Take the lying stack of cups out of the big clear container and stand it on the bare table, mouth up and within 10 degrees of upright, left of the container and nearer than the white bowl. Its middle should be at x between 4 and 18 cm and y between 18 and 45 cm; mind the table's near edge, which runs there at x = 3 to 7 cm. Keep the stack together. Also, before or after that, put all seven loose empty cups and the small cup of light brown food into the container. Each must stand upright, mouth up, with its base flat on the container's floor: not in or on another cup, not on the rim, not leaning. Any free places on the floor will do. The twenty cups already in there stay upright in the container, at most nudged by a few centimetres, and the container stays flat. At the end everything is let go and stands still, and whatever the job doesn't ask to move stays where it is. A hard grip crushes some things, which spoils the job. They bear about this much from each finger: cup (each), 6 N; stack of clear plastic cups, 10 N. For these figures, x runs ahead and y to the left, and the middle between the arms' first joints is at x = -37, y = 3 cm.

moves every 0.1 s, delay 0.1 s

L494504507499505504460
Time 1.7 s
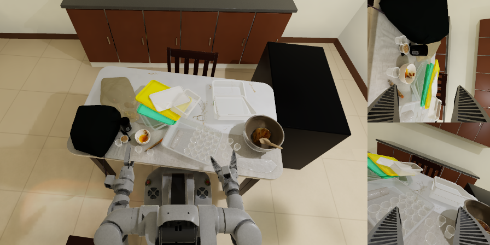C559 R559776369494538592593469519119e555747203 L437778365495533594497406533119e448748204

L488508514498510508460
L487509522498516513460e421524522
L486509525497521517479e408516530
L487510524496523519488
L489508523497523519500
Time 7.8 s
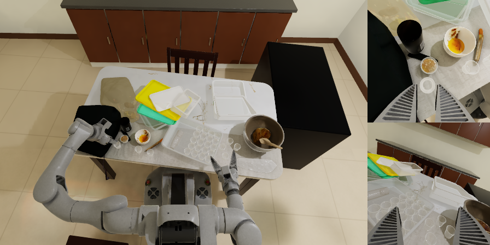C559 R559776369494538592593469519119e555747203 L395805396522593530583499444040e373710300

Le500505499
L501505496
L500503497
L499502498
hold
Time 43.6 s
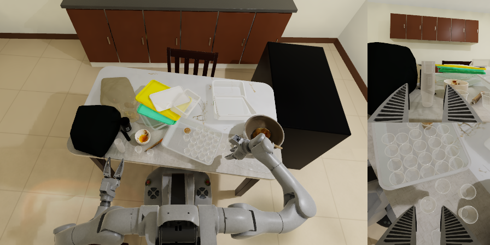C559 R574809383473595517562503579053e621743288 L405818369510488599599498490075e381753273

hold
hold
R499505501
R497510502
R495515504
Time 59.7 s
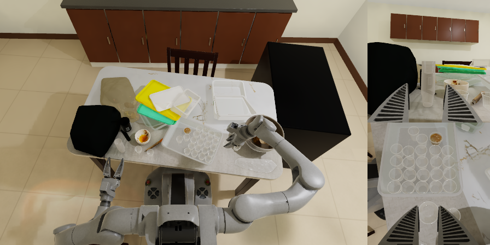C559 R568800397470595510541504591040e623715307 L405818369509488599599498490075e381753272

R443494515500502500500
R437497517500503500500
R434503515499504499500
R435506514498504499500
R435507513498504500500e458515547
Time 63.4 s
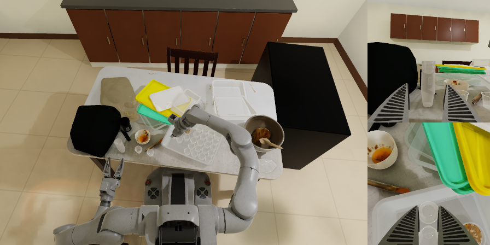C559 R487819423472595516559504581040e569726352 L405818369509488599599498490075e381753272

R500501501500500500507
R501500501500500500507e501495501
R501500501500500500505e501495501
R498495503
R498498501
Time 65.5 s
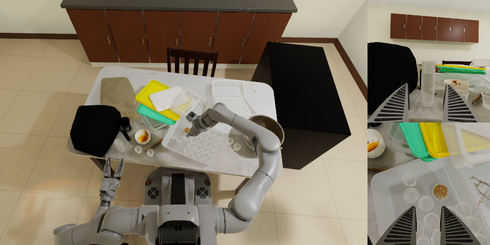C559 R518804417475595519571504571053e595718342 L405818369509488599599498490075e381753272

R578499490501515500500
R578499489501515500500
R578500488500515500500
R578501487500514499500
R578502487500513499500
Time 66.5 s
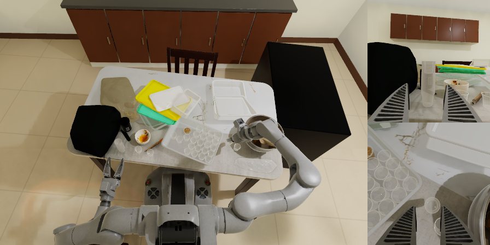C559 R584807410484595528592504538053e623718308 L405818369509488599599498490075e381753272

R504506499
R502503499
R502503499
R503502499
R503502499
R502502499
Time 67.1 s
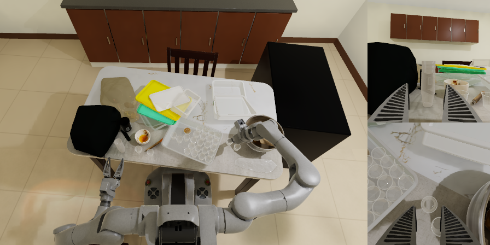C559 R585809410485595528593504537053e623719308 L405818369509488599599498490075e381753272

hold
hold
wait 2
R499505502
R499510504
R497515507
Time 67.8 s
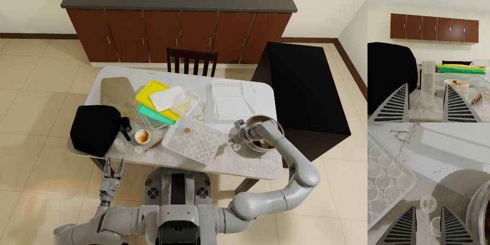C559 R586810411485595528593503537053e623719308 L405818369509488599599498490075e381753272

R497518508
R496518507
R496517506
R497513504
R497509503
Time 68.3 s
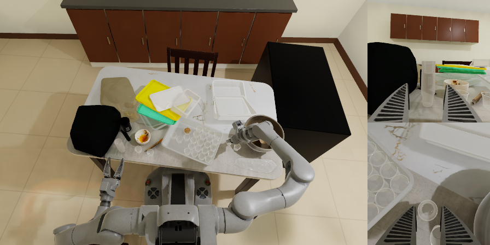C559 R585819414485595528593503537053e621722312 L405818369509488599599498490075e381753272

R498506502
R498504502
R499502501
hold
R500501501500500500487
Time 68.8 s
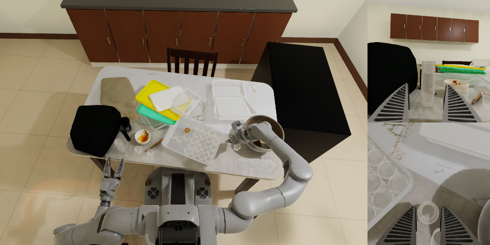C559 R584821415485595528593504537053e620723313 L405818369509488599599498490075e381753272

R499501501500500500487
R499500500500500500495
hold
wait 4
R501491497
R502483494
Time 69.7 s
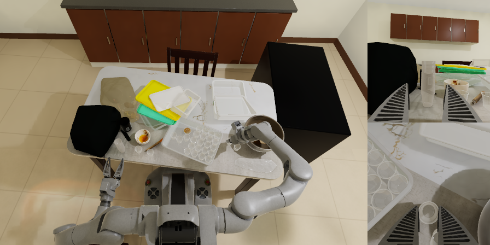C559 R584821414485595528593503537040e620722312 L405818369509488599599498490075e381753272

R505467491
R506454490
R506457492
R506465494
R504480498
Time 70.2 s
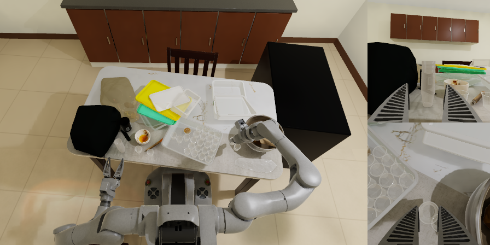C559 R586806408485595527593504537041e623718308 L405818369509488599599498490075e381753272

R502490502
R500495502
R500496502
R500496502
R500496502
R500497501
hold
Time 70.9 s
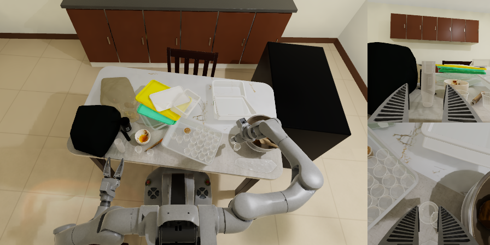C559 R586803408485595527593504537041e623717307 L405818369509488599599498490075e381753272

hold
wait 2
R492497503
R483493506500498500500
R465490513501495500500
R451489517500494500500
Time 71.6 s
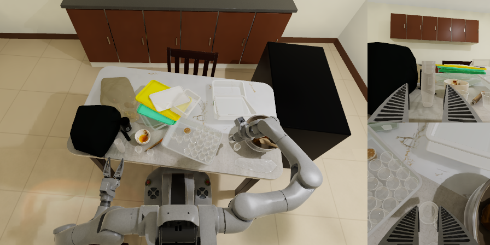C559 R581801409485595527592504539041e622716310 L405818369509488599599498490075e381753272

R439492521500491500500
R433494523501489500500
R429497522500488500500
R428499524500487500500
R427500523500486500500
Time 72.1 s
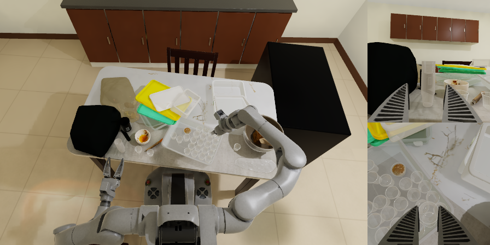C559 R554798418481595525586504551041e613715327 L405818369509488599599498490075e381753272

R428500522501486500500
R428501521500487500500
R428502521500487500500
R430507520500488500500
R432512518500490499500
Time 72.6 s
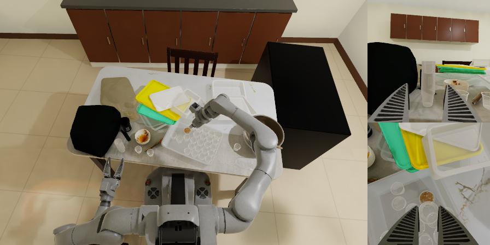C559 R518797429475595521572504569041e589714347 L405818369509488599599498490075e381753272

R449522514500493499500
R464531508500494500500
R484535502500497500500
R493533499
R500530499
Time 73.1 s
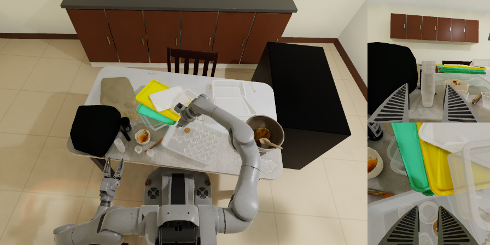C559 R496808435473595518564504577041e569718353 L405818369509488599599498490075e381753272

R501526498
R500521498
R501517499
R501513499
R501510498
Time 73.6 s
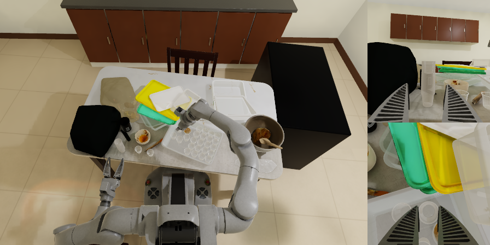C559 R496817435473595518564504577041e568723352 L405818369509488599599498490075e381753272

R501508499
R501507499
R501506499500499499507
R501505499500499499507e499497501
R501504499
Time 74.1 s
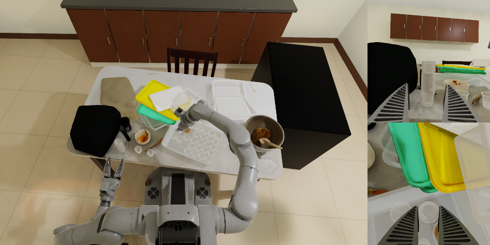C559 R497819434474595517564504577045e568724352 L405818369509488599599498490075e381753272

R498499502
hold
hold
hold
hold
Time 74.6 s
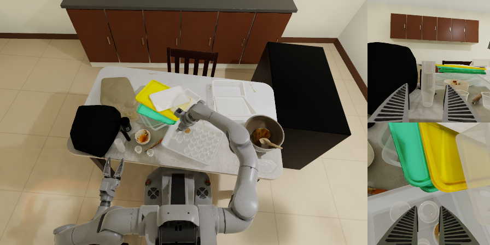C559 R496819434474595518563503577046e568723352 L405818369509488599599498490075e381753272

hold
hold
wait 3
R502489499
R504479497
R520467492500506500500
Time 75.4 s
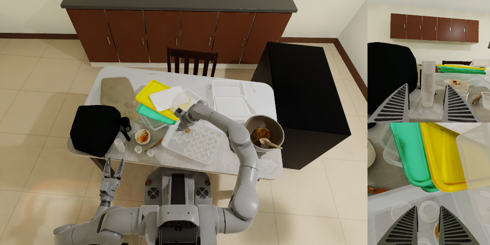C559 R497818434474595517563503578046e570722352 L405818369509488599599498490075e381753272

R533459488500512500500
R554470482500519500507
R564483478500524500507
R572497474499529499505
R570501476500531499500
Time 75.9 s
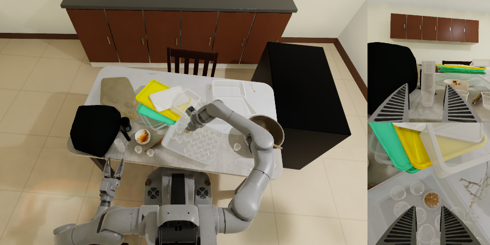C559 R514804427478595523580504560052e588719347 L405818369509488599599498490075e381753272

R565502477500531500500
R562503476500531500500
R559503477500531500500
R557503477499531500500
R557492484501531500500
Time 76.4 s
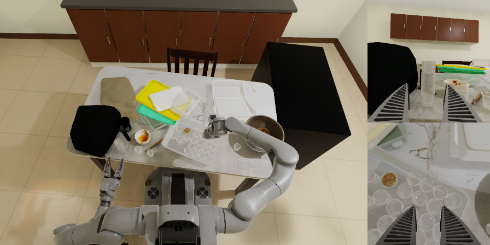C559 R550807413496596529600503504053e611718328 L405818369509488599599498490075e381753272

R556480493505531500500
R558480492505531500500
R561483489504531501500
R556490491504525501500
R549497493503519500500
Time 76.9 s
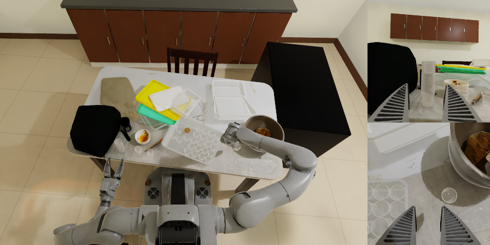C559 R581807403511596527590502456053e620702315 L405818369509488599599498490075e381753272

R534507495502513500500e504495488
R520510501501508501500
R507504504501503500500
R502502501
R499502498
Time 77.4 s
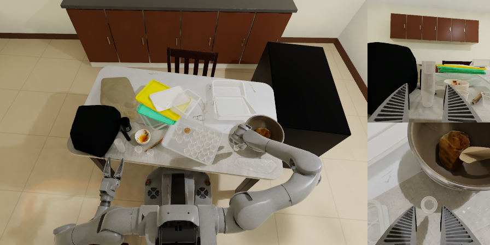C559 R597809401517595528579504438053e622701310 L405818369509488599599498490075e381753272

R500502498
R500502498
R499502498
hold
hold
hold
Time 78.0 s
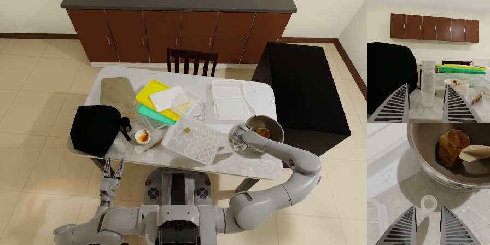C559 R597810400517595527579504438053e622701310 L405818369509488599599498490075e381753272

hold
R502504502
R504509504
R505514506
R505517507e495494512
R505517507e494494513
R505515506
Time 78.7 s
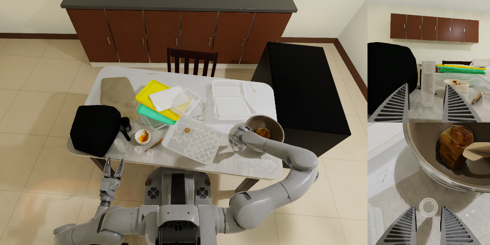C559 R599816402517595527579504439053e621701313 L405818369509488599599498490075e381753272

R503512504
R501510502
R500506502
R500504501
hold
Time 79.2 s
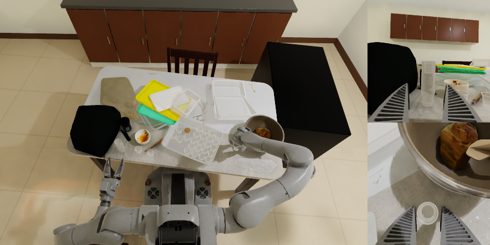C559 R601821404517595527579503439053e620701316 L405818369509488599599498490075e381753272

hold
R499499501500501501486
R499499501500501501486
R499500501500500501495
hold
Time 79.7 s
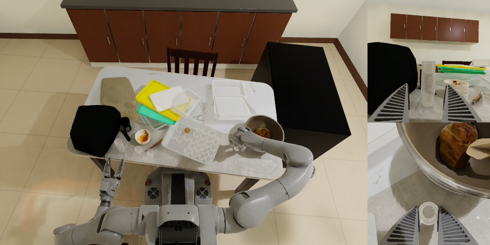C559 R601821404517595527579503438040e620701316 L405818369509488599599498490075e381753272

hold
hold
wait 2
R498491498
R496482495
R493468491
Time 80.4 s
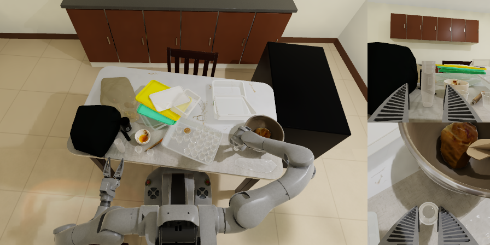C559 R600820404516595527579504438040e620701315 L405818369509488599599498490075e381753272

R491459489
R491461492
R493468494
R496482496e500488496
R499494499e499490500
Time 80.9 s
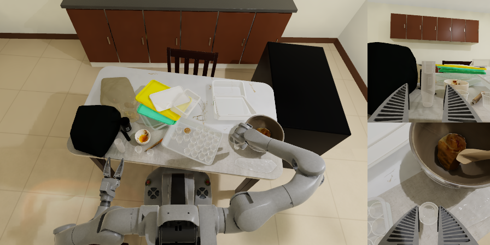C559 R596804399516595526579504438040e623697308 L405818369509488599599498490075e381753272

R501496503
hold
hold
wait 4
R490497500500499500500
R480493501500498500500
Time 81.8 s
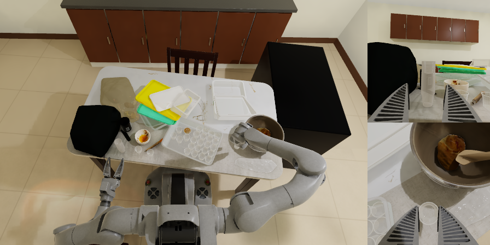C559 R596802399516595527579504438040e622694308 L405818369509488599599498490075e381753272

R461490503500494499500
R446491503500491499500
R434496502499488499500
R428500501499485499500
R426504500499483500500
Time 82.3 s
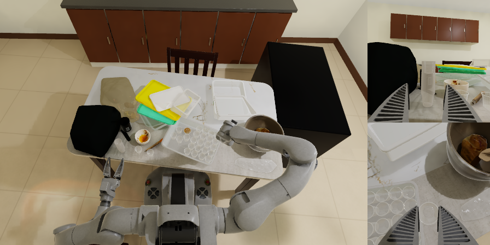C559 R570797402513595530586504450040e614688322 L405818369509488599599498490075e381753272

R425505500499482500500
R425505501499482499500
R425505502499482499500
R424506501499482499500
R424505501499482500500
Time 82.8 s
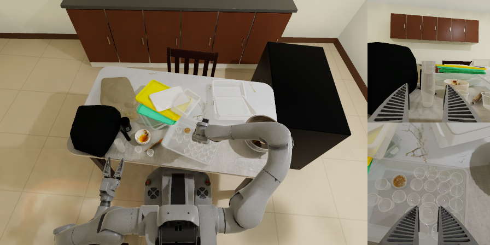C559 R531796404503594533597504478040e596686340 L405818369509488599599498490075e381753272

R426510500499484500500e455519528
R428514500499486499500e453525526
R447528498498490499500
R464536498499492499500
R482535498499495500500
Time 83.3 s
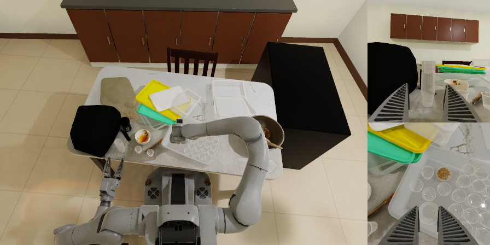C559 R500801406497595532600504499040e576693351 L405818369509488599599498490075e381753272

R494532497
R500527498
R499523499
R499517500
R499514499
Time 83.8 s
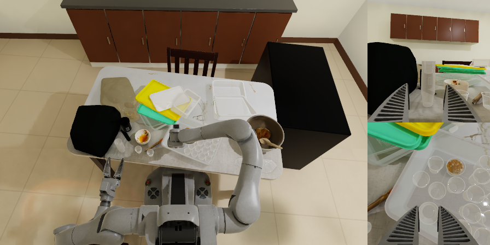C559 R495816406495595531600504503040e571701354 L405818369509488599599498490075e381753272

R500510500
R500508500
R500505501
R499503500
R499502500500500500507
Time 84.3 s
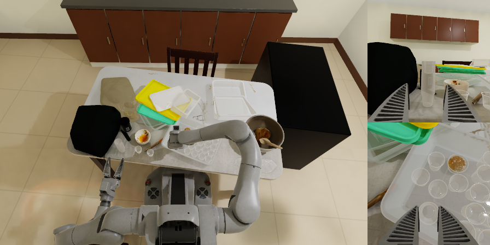C559 R495819405495595531600504503040e570704354 L405818369509488599599498490075e381753272

R500502500500500500507
R500501501500500500505
hold
hold
hold
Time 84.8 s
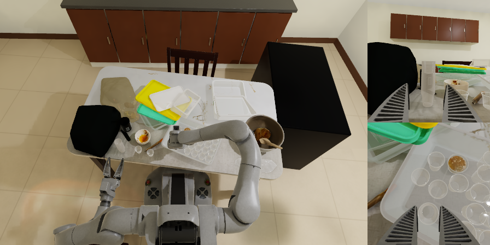C559 R495819406495595531600504503047e570703354 L405818369509488599599498490075e381753272

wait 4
R499492498
R498483497
R488470493501497500500
R480461489501494500500
R462467482500486500507
R448476478500479500507
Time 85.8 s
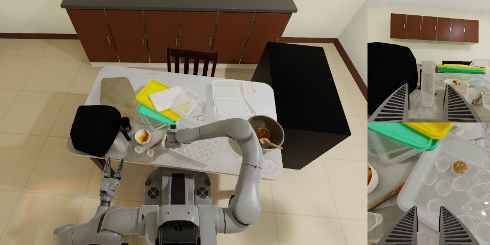C559 R488808401493595531599504510048e568698354 L405818369509488599599498490075e381753272

R441489476500476500500
R440497477501475500500
R447506480500479500500
R455511483499484500500
R470514490500490500500
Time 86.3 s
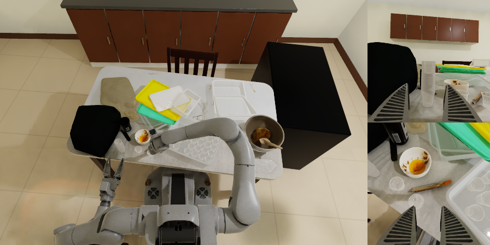C559 R462805391483595527590504544053e555696355 L405818369509488599599498490075e381753272

R482515495500494500500
R492510498
R499505499
R501502499
R501502499
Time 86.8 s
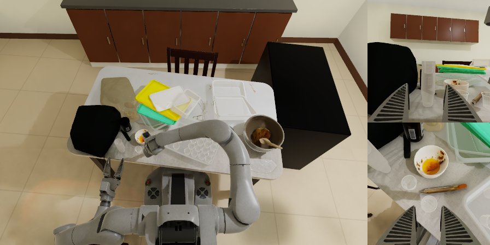C559 R453809389480595525585504553053e549700354 L405818369509488599599498490075e381753272

R501502499
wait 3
R499505502
R498510504
R497515506
R496518507
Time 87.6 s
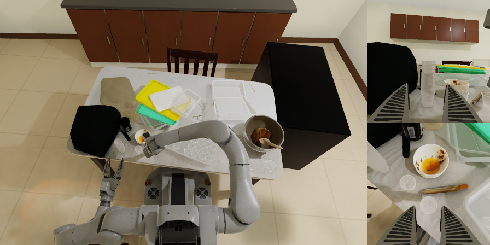C559 R453812390480595525585504553053e548702354 L405818369509488599599498490075e381753272

R496518506
R497517505
R498513503
R498509502
R499506502
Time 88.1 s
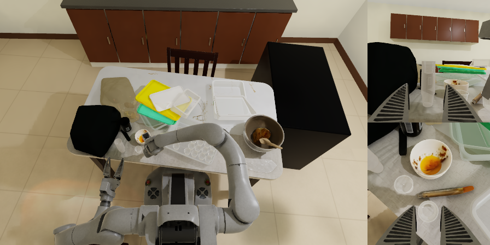C559 R451820393480595525585504553053e545707354 L405818369509488599599498490075e381753272

R499504501
R500502501
hold
R501500501500500500487
R500500500500500500487
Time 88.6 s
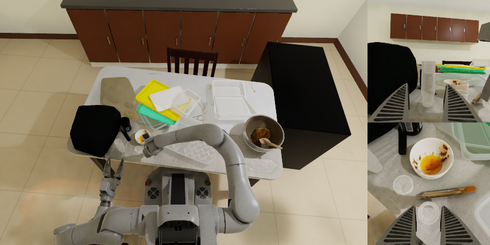C559 R451821393480595525585504553050e544709354 L405818369509488599599498490075e381753272

R501500500500501499494
hold
hold
hold
hold
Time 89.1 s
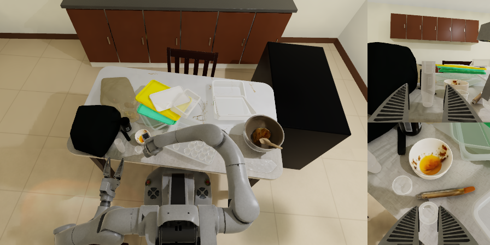C559 R451821394481595526585503553040e544709354 L405818369509488599599498490075e381753272

hold
R499491500
R499483500
R499467502
R500456504
R500458505
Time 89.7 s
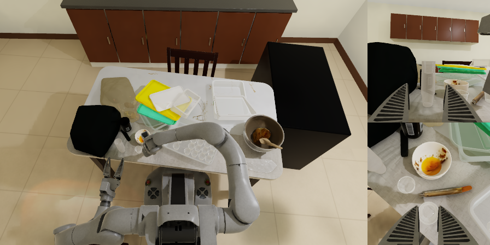C559 R451816392481595524585504552040e544705354 L405818369509488599599498490075e381753272

R501466505
R500480504
R500491504
R500496503
R499496503
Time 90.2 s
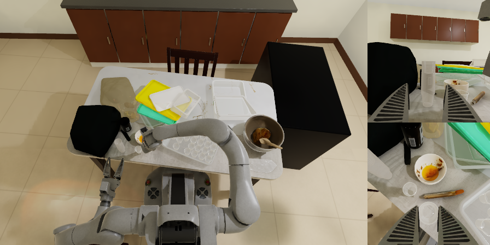C559 R451804393481595525585503552040e546698354 L405818369509488599599498490075e381753272

R499497502
R499497502
R499497502
R499498502
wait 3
R507496504500497501500
R514492508500495501500
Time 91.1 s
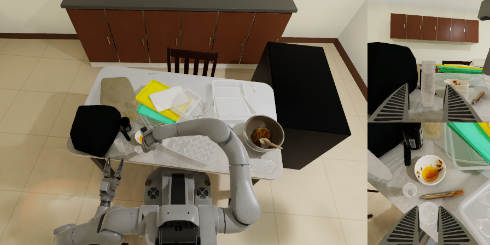C559 R451803393481595525585503552040e546697354 L405818369509488599599498490075e381753272

R531490517500489500500
R544490523500483499500
R556494528500477499500
R560498529500474499500
R554513523499479498500e537517497
